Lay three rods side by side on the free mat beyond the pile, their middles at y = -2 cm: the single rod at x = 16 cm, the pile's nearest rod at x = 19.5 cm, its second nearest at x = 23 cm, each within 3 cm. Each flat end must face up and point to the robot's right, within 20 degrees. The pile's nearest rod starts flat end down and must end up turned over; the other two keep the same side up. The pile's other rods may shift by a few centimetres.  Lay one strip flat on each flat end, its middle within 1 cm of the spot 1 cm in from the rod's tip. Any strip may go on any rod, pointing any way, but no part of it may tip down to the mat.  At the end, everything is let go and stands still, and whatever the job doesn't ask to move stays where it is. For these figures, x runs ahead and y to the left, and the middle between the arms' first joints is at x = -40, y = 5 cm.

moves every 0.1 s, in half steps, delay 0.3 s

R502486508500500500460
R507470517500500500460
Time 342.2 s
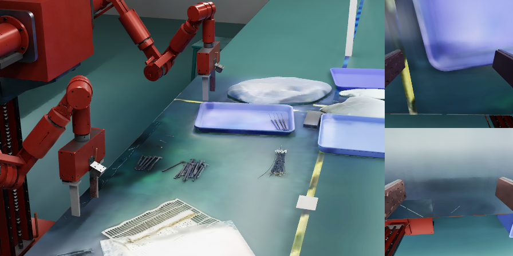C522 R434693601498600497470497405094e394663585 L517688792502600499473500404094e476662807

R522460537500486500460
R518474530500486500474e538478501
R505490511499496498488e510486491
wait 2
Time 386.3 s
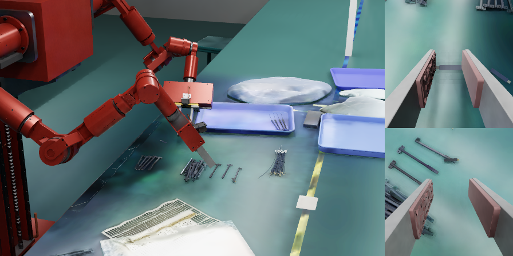C522 R511685647553583517531500405036e419662619 L496695715491572431401500512027e479659828

R447494485 L543494428497478499490
R456498486 L545496428498480501490
R470500490 L540498427498480501490
R479500494 L538496426497478499490
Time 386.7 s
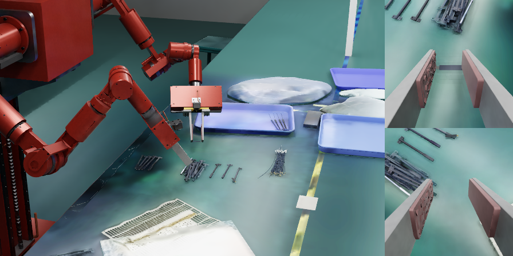C522 R496682643553583517531500405036e412667614 L507694700503571430400500495027e479661813

R489500497 L536500426500480500490
L533500425500480500490
L526502429497480499490
L519504433497484499490
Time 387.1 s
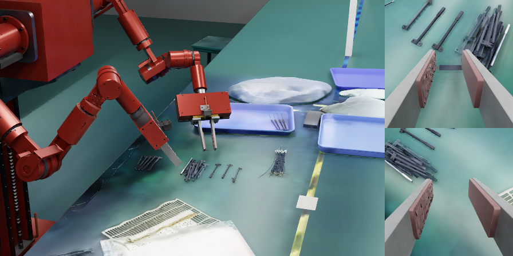C522 R490682641553583517531500405036e409669612 L516694684515571431402500479027e477660797

L511504446500488500490
L504504457500490500490
L499504469
L498504480e510484493
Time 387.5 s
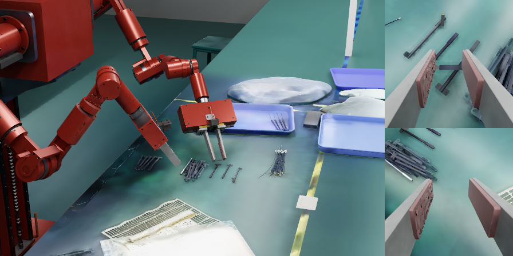C522 R490682641553583517530500405036e409669612 L521695670524570433406500466027e474656782

L499502490e513488502
hold
hold
hold
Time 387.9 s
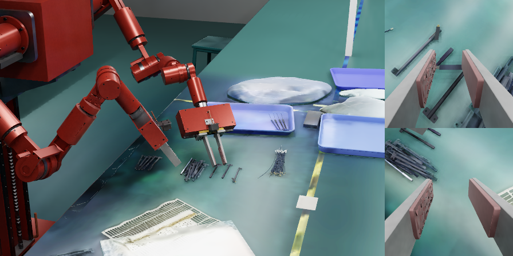C522 R490682641553583517530500405036e409669612 L521696664527570433407500462027e473653776

L504504492
L507510483
L510512478
L510512478
L507508483
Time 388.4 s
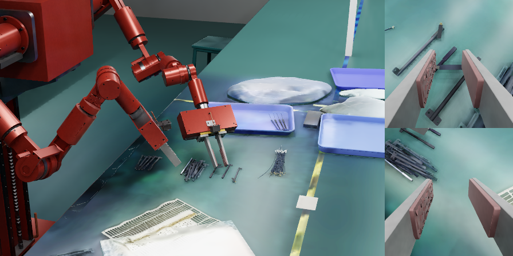C522 R490682641553583517530500405036e409669612 L523697663527570434407500462027e474652775

L504504486
L502502493e508490500
Le508496506
hold
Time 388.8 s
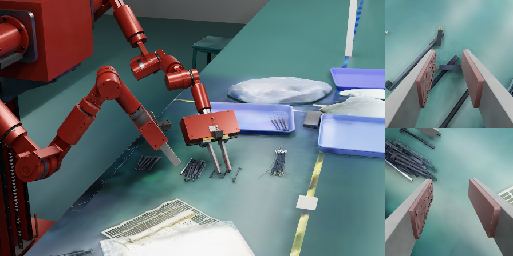C522 R490682641553583517530500405036e409669612 L524700659527570434407500462027e473649771

hold
hold
L499500496
L498500492
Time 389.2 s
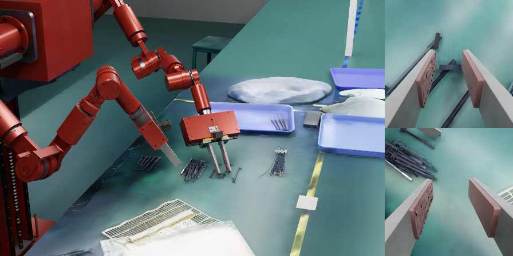C522 R490682641553583517530500405036e409669612 L524700658527570434407500462027e474647770

L500500494
L500500492
L501500496
hold
hold
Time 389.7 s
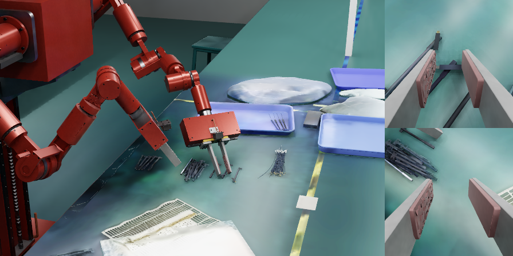C522 R490682641553583517530500405036e409669612 L524700657527570434407500462027e474646770

hold
L500500500500500500514
L500500500500500500508
hold
